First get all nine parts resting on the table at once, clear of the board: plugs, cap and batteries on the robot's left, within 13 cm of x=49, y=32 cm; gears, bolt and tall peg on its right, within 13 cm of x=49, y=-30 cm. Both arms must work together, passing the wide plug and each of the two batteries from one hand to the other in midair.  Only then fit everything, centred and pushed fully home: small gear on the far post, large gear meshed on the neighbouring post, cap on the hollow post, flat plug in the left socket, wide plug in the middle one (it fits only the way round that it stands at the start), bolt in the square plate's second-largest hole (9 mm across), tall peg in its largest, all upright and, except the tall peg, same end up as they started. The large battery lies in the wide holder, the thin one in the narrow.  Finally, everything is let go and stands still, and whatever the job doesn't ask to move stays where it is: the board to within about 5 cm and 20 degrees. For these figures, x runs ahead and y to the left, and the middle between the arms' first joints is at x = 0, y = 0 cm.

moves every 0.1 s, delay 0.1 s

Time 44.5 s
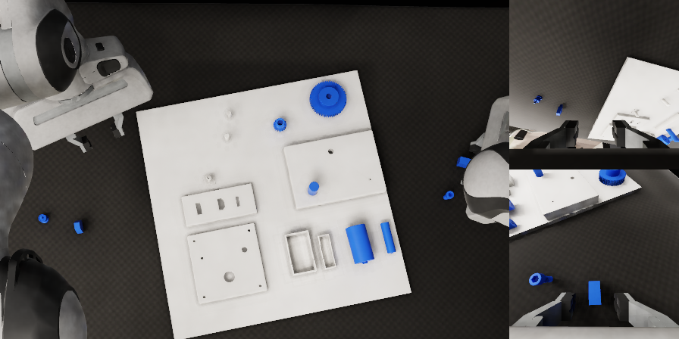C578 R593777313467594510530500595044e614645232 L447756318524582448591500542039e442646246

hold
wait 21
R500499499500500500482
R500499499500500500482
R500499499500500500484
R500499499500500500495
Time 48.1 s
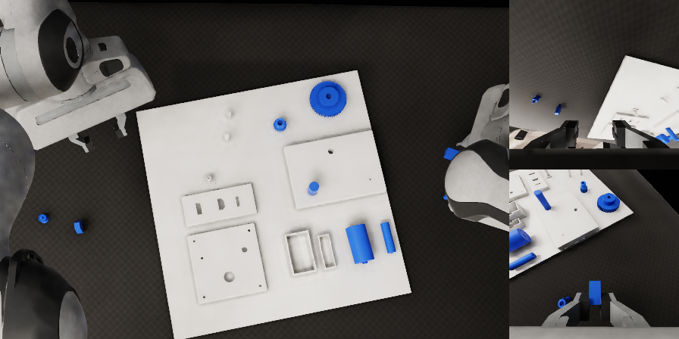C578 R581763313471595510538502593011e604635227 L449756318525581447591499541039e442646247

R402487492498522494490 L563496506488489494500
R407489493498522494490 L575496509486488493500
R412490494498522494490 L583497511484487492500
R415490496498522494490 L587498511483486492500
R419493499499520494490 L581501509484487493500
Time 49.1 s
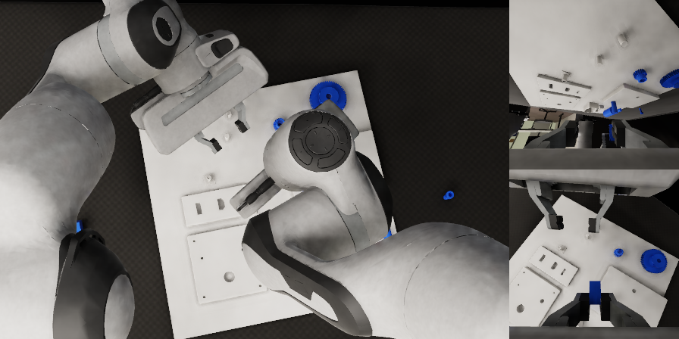C578 R514753307491599512575499566011e562628226 L497756318550557435580498560039e450658255

R486520508 L515504498497496500500
R493520508 L510502500498496500500
R496519507 L508501500498496500500
R497517506 L507501500499496501500
R496515506 L507501500499497501500
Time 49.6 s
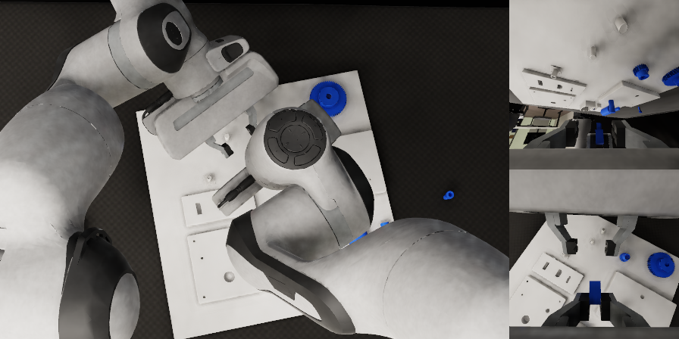C578 R510755307492599511577499564011e560630227 L500757317552555435579499561039e451660255

R495514505 L507501499499497501500
R495514505 L507501499498497501500
R495515505 L508501499499497501500
R495516505 L508501499499497501500
R495515504 L507501499
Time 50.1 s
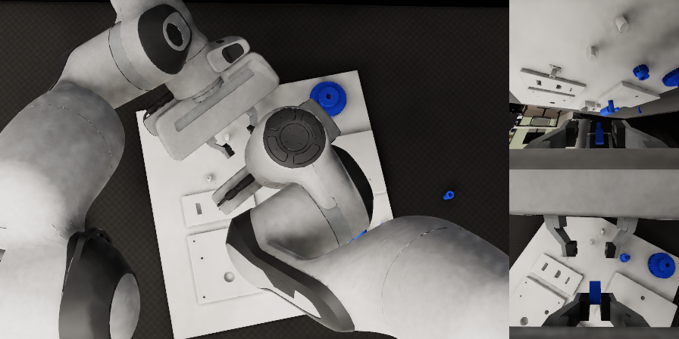C578 R510755308492599511577499564011e559630228 L501757317552555435579499562039e451660255

R496511504 L505500499
R497507504 L505500499
R497504503 L503500499
R497503503 L502500499
R498503502
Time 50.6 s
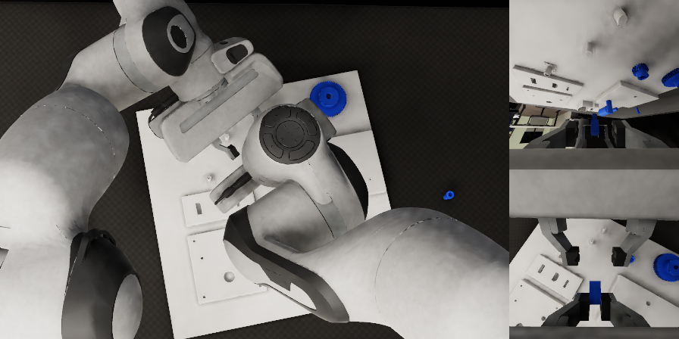C578 R509758309492599510577500564011e559632230 L503758316553555436577499563039e452660255

R498502501
R499502501
R500502501
hold
hold
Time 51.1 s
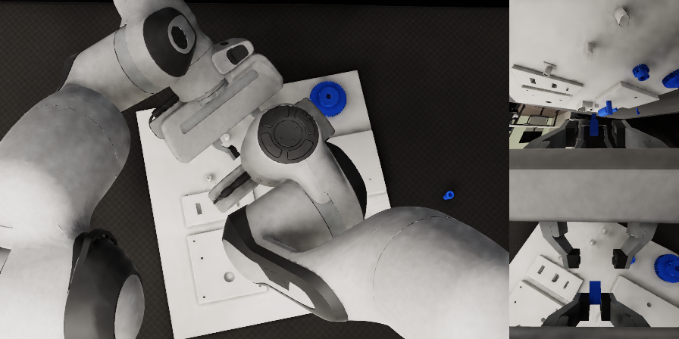C578 R509759309492599510577500564011e558633231 L503758316553555436577500564039e452660255

hold
hold
hold
hold
hold
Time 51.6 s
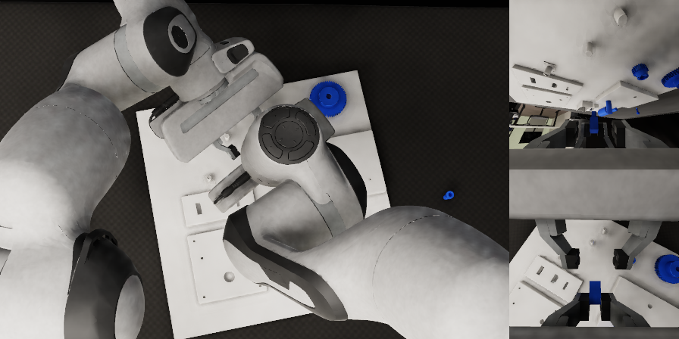C578 R509759309492599510577500564011e558633231 L503758316553555436577500564039e452659255

hold
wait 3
L503503495
L507506491
L508507488
L509507488
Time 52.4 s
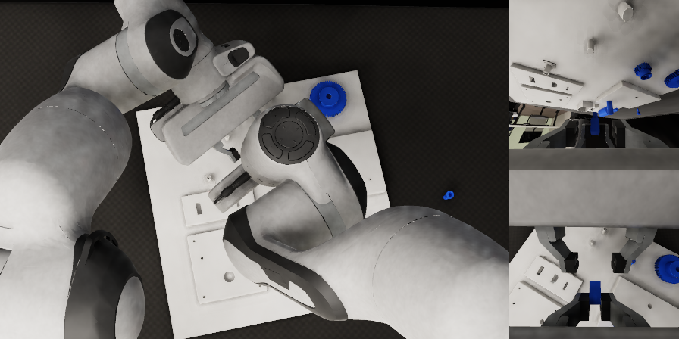C578 R509759309492599510577500564011e558633231 L503758315553555436577500564039e452659255

L506504491500500498492
L504501495501500498492
L502500498501500498495
L501499499501501498506
hold
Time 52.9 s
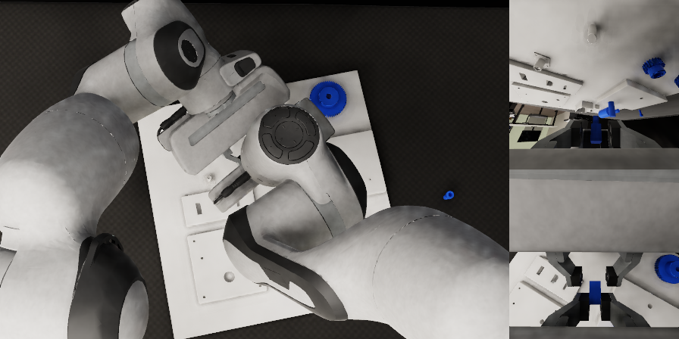C578 R509759309492599510577500564011e558633231 L505760312553555436577501564029e453658255

L501500499
hold
L502501499
hold
L501501499
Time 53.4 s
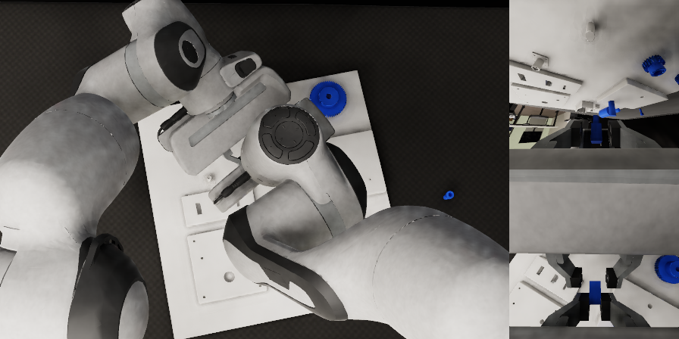C578 R509759309492599510577500564011e558633231 L506760312553555435577500563029e453658255

hold
hold
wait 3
L500500501500499500486
L500500501500499500486
L500500500500500500491
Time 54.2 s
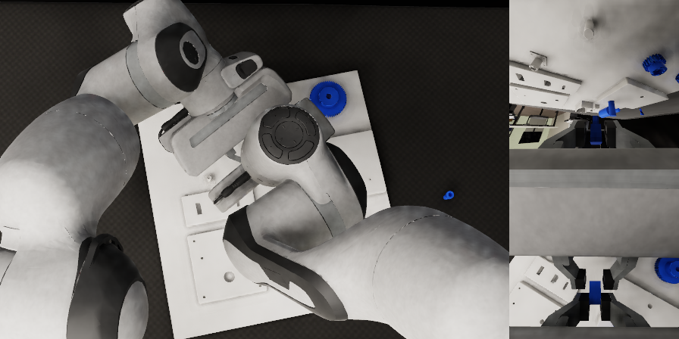C578 R509759309492599510577500564011e558633231 L506760312553555436577499564016e453658254

hold
hold
hold
L499500500500500500495
L499500500500500500495
L499500500500500500495
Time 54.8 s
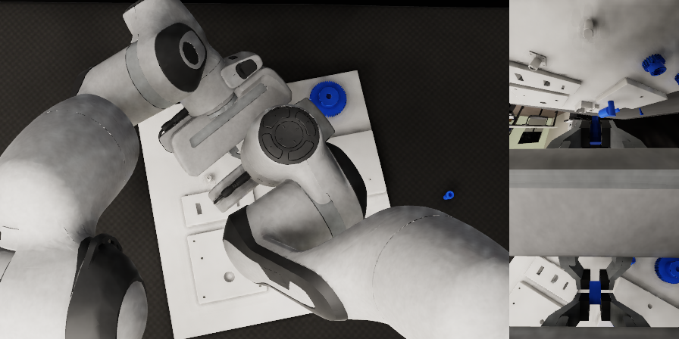C578 R509759309492599510577500564011e558633231 L506760312554555436577499564011e453658254

hold
R500500500500500500530
R500500500500500500530
R500500500500500500526
R500499500500500500505
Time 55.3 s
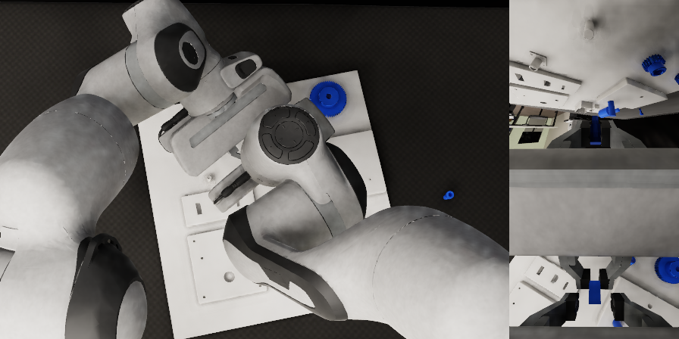C578 R509759309492599510577500564039e558633231 L506760312554555436577499564011e453658254

R501490499 L496495505
R501480498 L492490511
R515478510499506499500 L476487514501503501490
R529478521496512499500 L461486516501505501490
R547493538493520498500 L439495508503510502490
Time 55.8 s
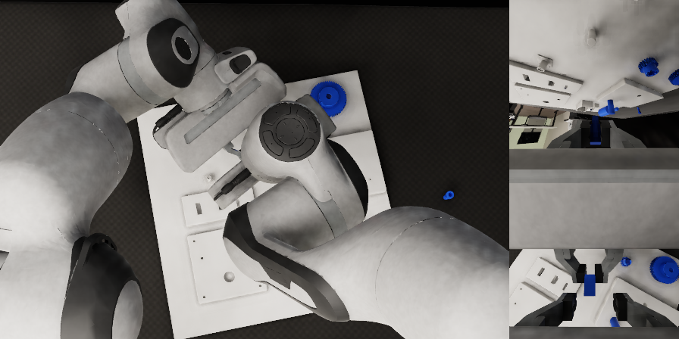C578 R510756311492599511578499563041e559632231 L503758314554555436577498564011e451657254

R558510552492526498500 L423504498505514504490
R557526559491528498500 L415512488505517504490
R551539561490528499500 L414516482505518504490
R533546554491523500500 L416517477505519505490
R520546548493519501500 L417516475505519505490
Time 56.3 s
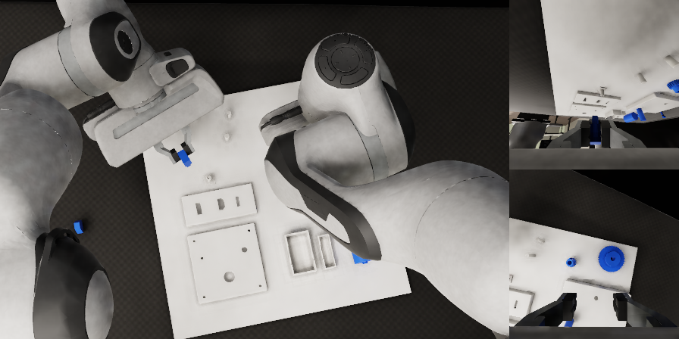C578 R535759331502600505594497535041e563638238 L471762311540561432587496548011e444656253

R504539536495512502512 L417515475506519505490
R495531526496508503512 L417515477507519505490
R491519515497505503509 L422516480507518505490
R492510509497504503500 L427517483506516505490
R493504504497503503500 L442519490505513504490
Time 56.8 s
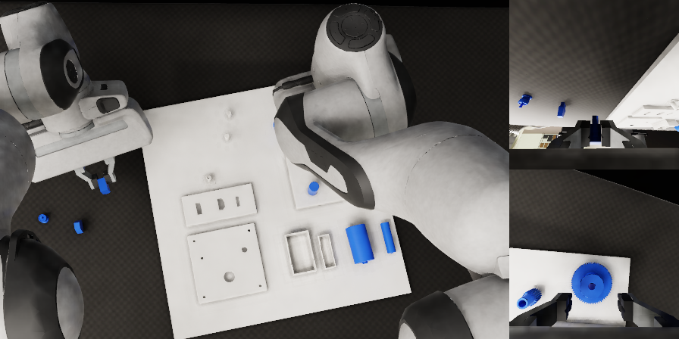C578 R537770340502600502596497527052e562650248 L442768303524567430595497530011e439653251

R493502502497503502500 L455521496504511504490
R493502501498502503500 L472521503503508504490
R494503501498502503500 L485521509501506504490
R494504501498502503500 L493518510500505503490
R494505501498502503500 L495516510499504503490
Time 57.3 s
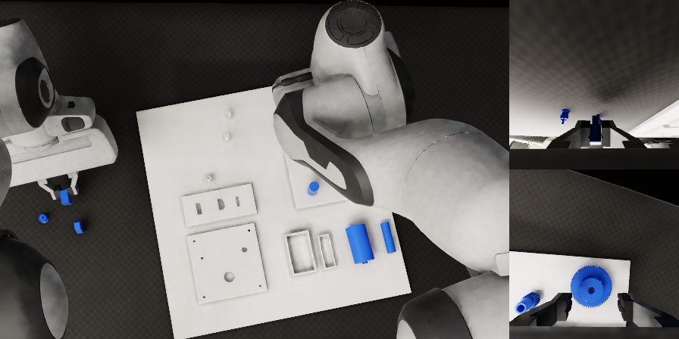C578 R537770341502600502596497526052e562651248 L429773300518571431597497522011e436653250

R494505501498502503500 L495513510500504503490
R494505502498502503500 L495511510500504503490
R494505502498502503500 L495510510500504503490
R494506502498502503500 L495510510500504503490
R495505502498501502500 L496509509499503503490
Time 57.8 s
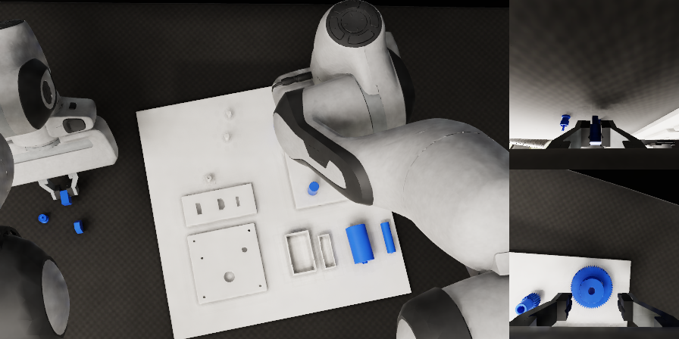C578 R537771341502600502597498525052e562651249 L428775301516571431598498520011e436655251

R496504502 L497508507
R496502501 L497506505
R496501500 L497503503
R496501500 L497502503
R496500499 L497501502
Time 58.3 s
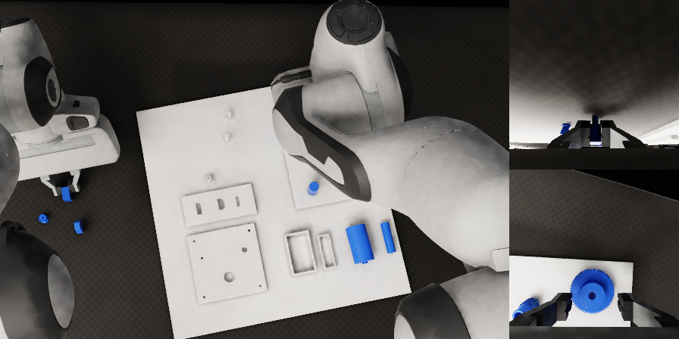C578 R537772342501600501597499524052e562652249 L428777302514571431598498519011e436657253

R497500499 L497501502
R498500500 L497501502
L496502502
L496502502
L496502502
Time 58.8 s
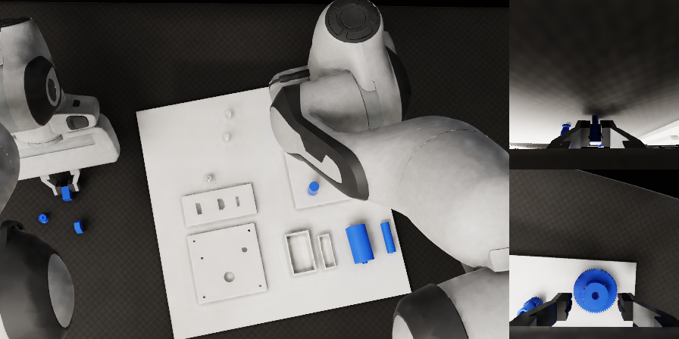C578 R536772342500600500597500524052e562652249 L428777303514571431598498519011e436658253

L497502502
L497502502
L497502502
L497502502
L497502502
L498502501
L499502501
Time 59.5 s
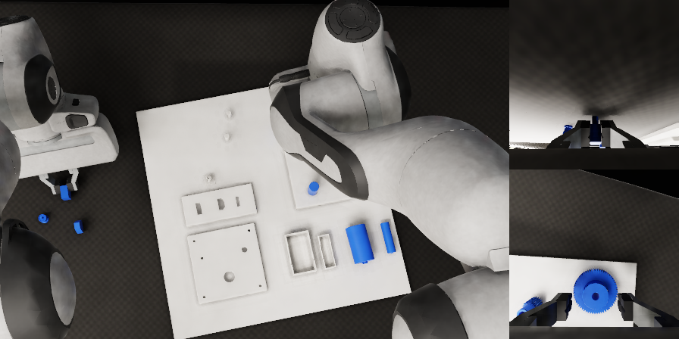C578 R536772342500600500597500525052e562653250 L427778303514571430598499518011e436658253

L499502501
L499502500
L499502500
L499502500
R501503499 L500499499501499500521
R501506499 L500496499501499500521
R501508499 L500496498501499500519
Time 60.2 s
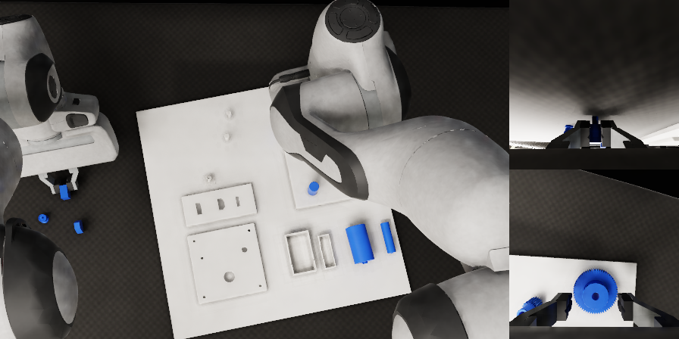C578 R536772342500600500597500525052e562653250 L427778303513570430598500518022e436659254

R501509499 L501495498
R501507500 L503488495
R501505502 L504482492
R501503503 L505466493
R500503503 L506451494501498500500
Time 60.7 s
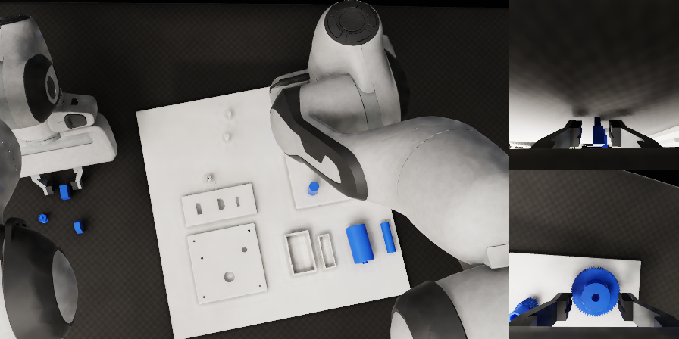C578 R536774341500600499597500525052e562654250 L426778303513570430598500518031e436658253

R500503503 L516437507505492501500
R500503503 L526430520510487502500
R500503504 L539437527512483502500
R500503504 L547447529513481501500
R500503504 L547465521510484501500
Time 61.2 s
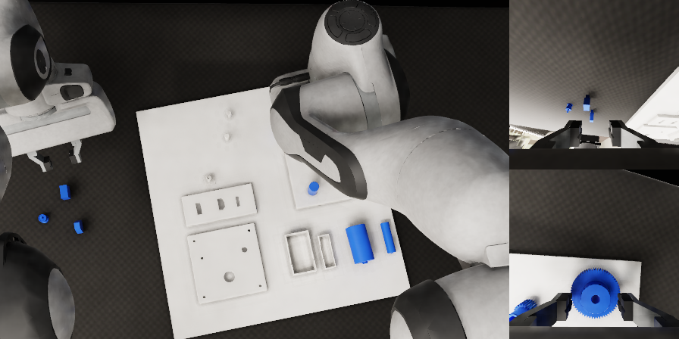C578 R536775341500600499597500525052e562654250 L431761312517577438596502529031e438651249

R500503503 L545480513508487500500
R500502503 L537491503504491498530
R500502503 L531495497503494497530
R500502503 L521495494501495497518
R500502502 L514494493501496497500
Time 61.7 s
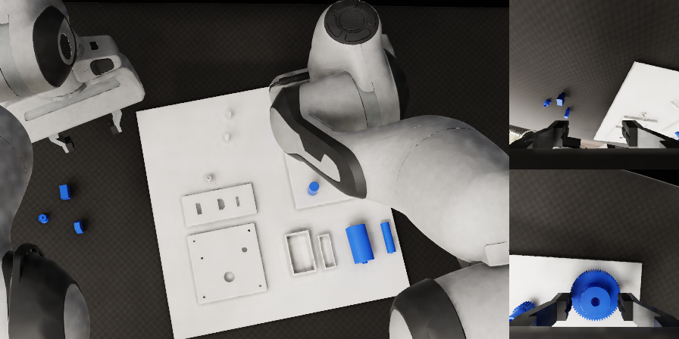C578 R536775342500600499597500525052e562654251 L443757319520582446592503538062e442647248

R500501501 L510493494501496497500
L509492495501496497500
L510492495501496497500
L510493495501497496500
L510493495501497496500
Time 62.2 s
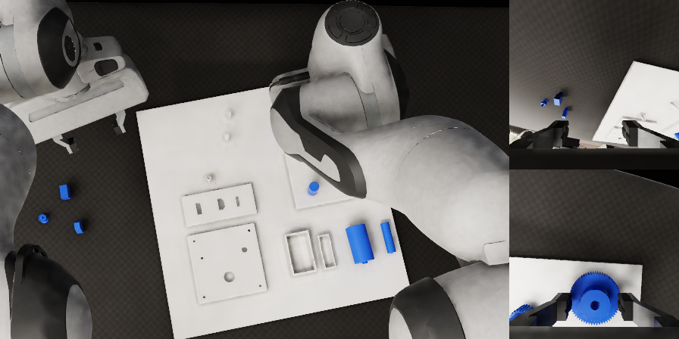C578 R536775342500600500597500525052e562655251 L444757319520582446592503539062e443647248

L510493496501497496500
L510494496501497496500
L510494496501497496500
L510494496501497496500
L510495497501497497500
L508495497501498497500
L505495497
L502495497
L501494497
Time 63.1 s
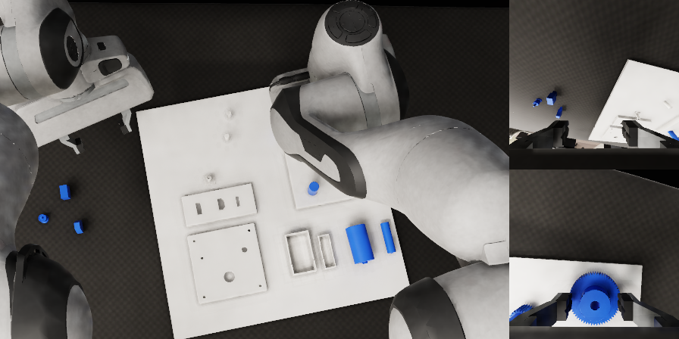C578 R536775342500600500597500525052e562655251 L446758319523582447591500541062e443647248

L500494497
L500494497
L500494497
L500495497
L500497498
hold
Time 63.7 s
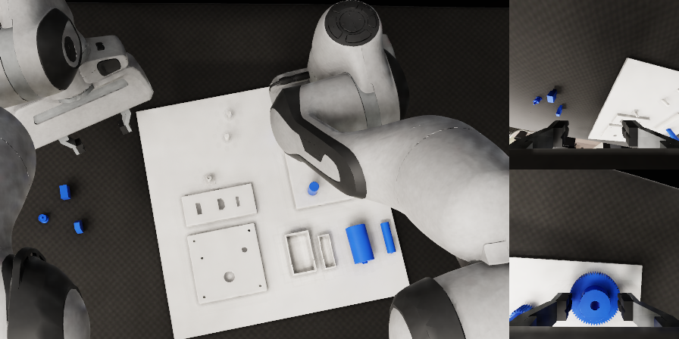C578 R536775342500600500597500525052e562655251 L447756318524582448591500541062e442646247

hold
hold
hold
hold
hold
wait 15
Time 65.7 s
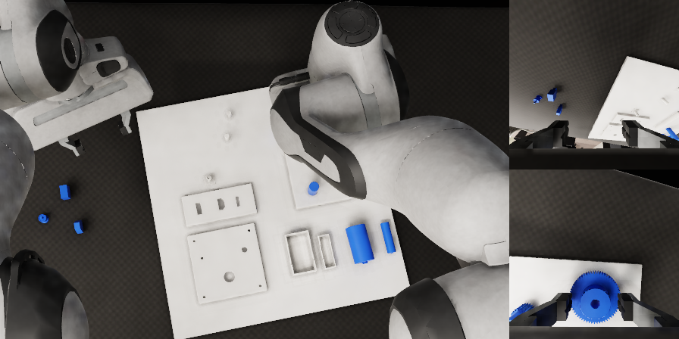C578 R536775342500600500597500525052e562655251 L447756318524582448591500541062e442646246

hold
hold
hold
hold
R500501501500500500482
R500501501500500500482
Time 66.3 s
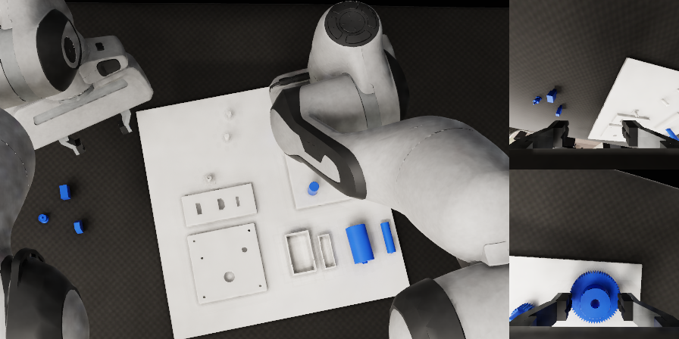C578 R536775342500600500597500525047e562655251 L447756318524582448591500542062e442646247

R500501501500500500486
hold
R501493497500500500491
R502486494500500500491
R503469493500501500491
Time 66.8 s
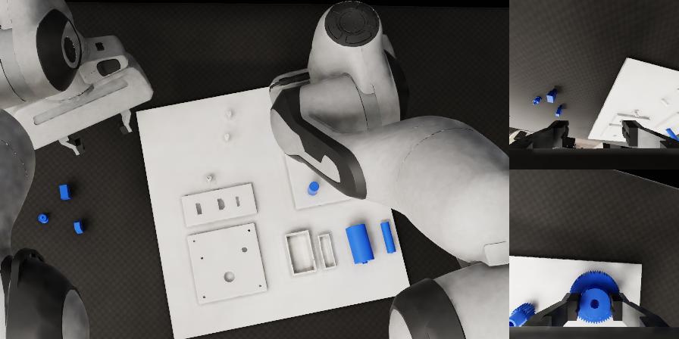C578 R536775342500600500597500525033e562654250 L447756318524582448591500542062e442646247

R505454493
R526455482499505500490
R547462470498509500490
R567482459498513501490
R577499452498516502490
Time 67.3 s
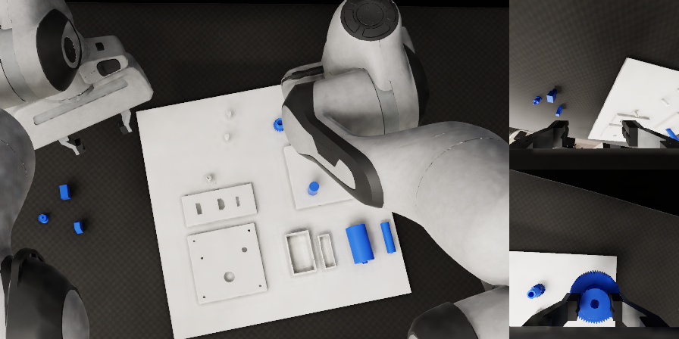C578 R543762339502600502598498522033e564645244 L447756318524582448591500541062e442646247

R578511450499518503490
R575517451499517503490
R566518457499516503490
R559518463500514504490
R545518476500511504490
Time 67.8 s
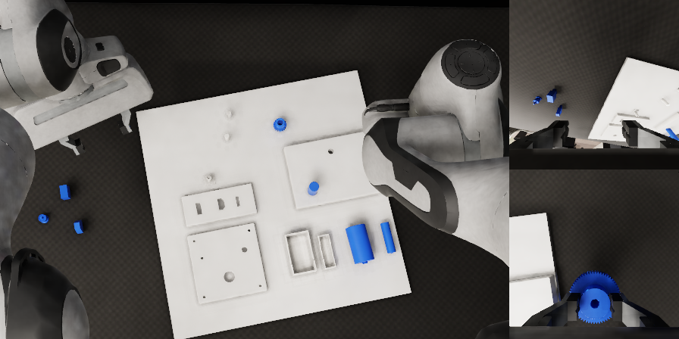C578 R574767323503600500600497502033e574637239 L447756318524582448591499541062e442646247

R535518486501509503490
R519517498501506503490
R507518506501504503490
R500517509500502503490
R498515510500501503490
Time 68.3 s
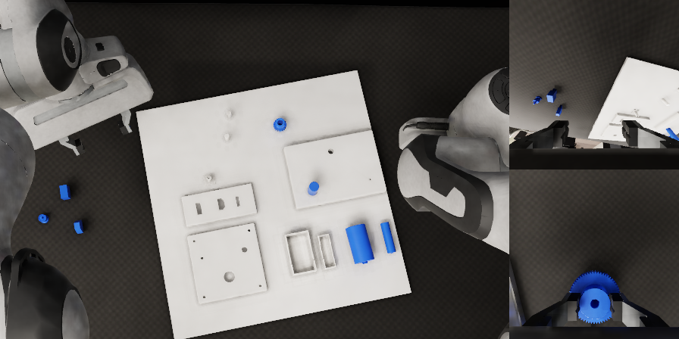C578 R586772318503600500600497494033e579637238 L447756318524582448591499541062e442646247

R498513511500501503490
R498511512501501503490
R498510512501501503490
R498510512501501503490
R498510512500502503490
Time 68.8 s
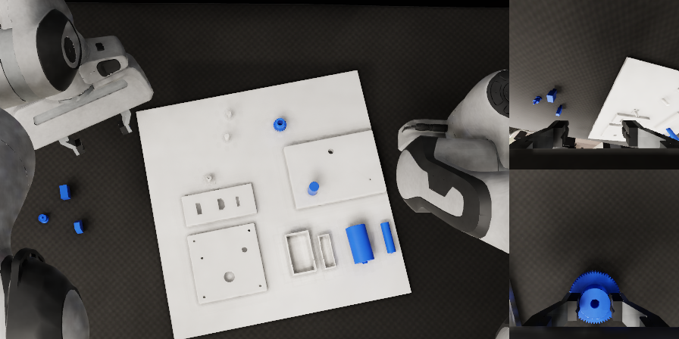C578 R586773318502600500600498494033e579638240 L447756318524582448591499541062e442646247

R498510511
R499508508
R500506504
R500502502
hold
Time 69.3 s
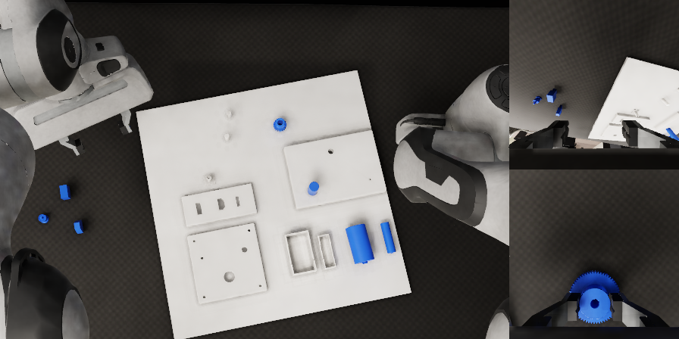C578 R586777320501600500600499492033e579641242 L447756318524582448591499541062e442646247

R500499501
hold
hold
R501500500
hold
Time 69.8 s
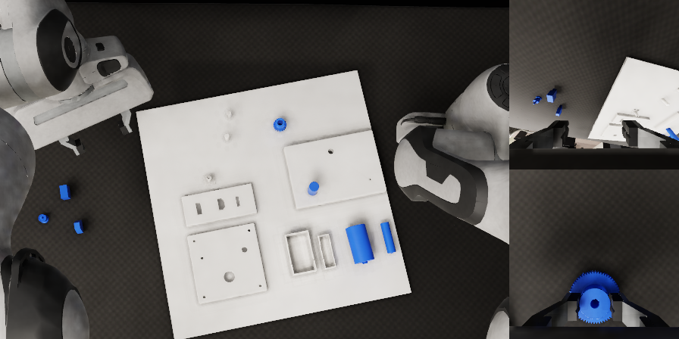C578 R586777321500600500600500492033e579641242 L447756318524582448591499541062e442646247

R500501500
hold
hold
hold
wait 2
R500500500500500500521
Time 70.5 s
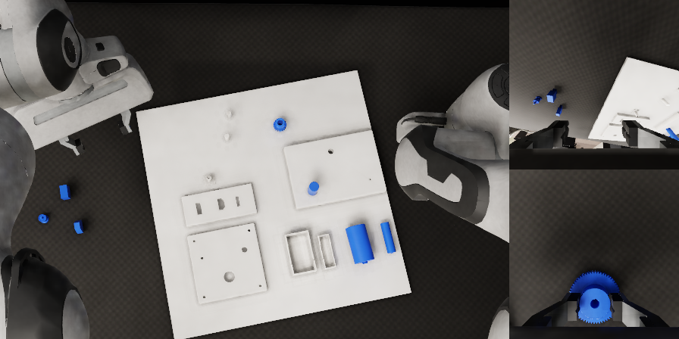C578 R586777321500600500600500492033e579642243 L447756318524582448591500541062e442646247

R500500500500499500521
R500500500500499500517
hold
R500493496
R500486493
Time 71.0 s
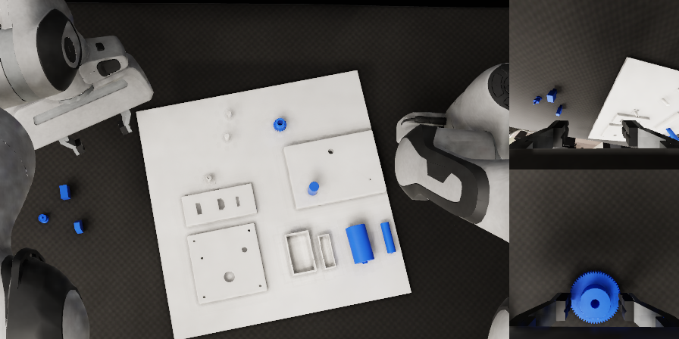C578 R586777321500600500600500493053e579641242 L447756318524582448591500541062e442646247

R498468493
R495450493
R471445496500495500500
R447447498501490500500
R425464498501486499500
R414482498500483498500
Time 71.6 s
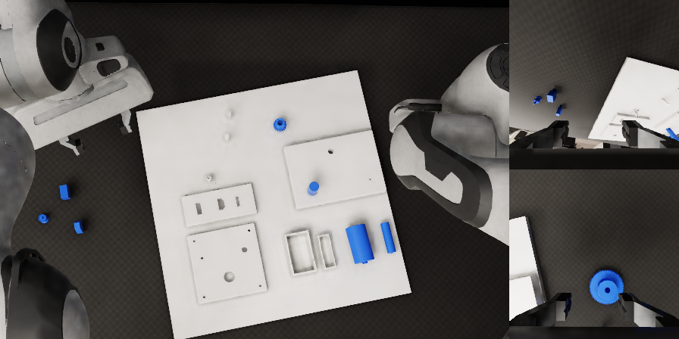C578 R578764323498600500600502498053e577636237 L447756318524582448591500541062e442646247

R412496498500483497500
R415502501500483496500
R418505506501484496483
R420508511501484496483
R426512515501486496500
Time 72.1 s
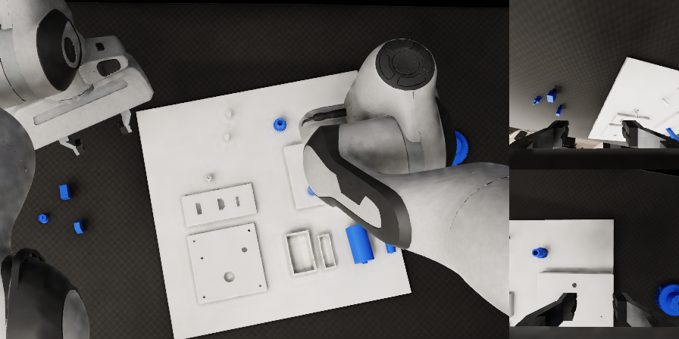C578 R543762323496600499598504521035e567636236 L447756318524582448591500541062e442646247

R431515517501487495507
R446519518501490495500
R459521519501493495500
R476521518501496496500
R489520517501498496500
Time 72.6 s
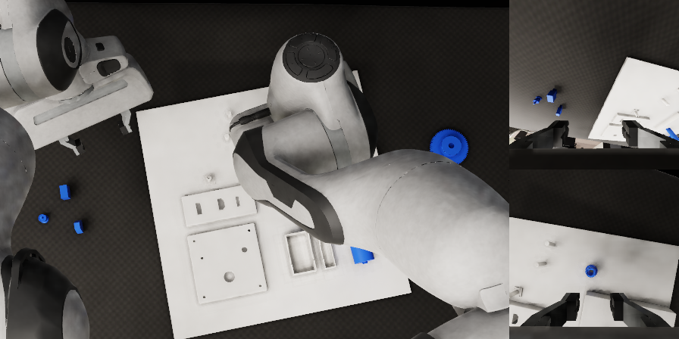C578 R517767327496600498593504537034e558644242 L447756318524582448591500541062e442646247

R497514512502500496500
R500508508502500495500
R501503505502500495500
R501500504502500495500
R501499503502500495500
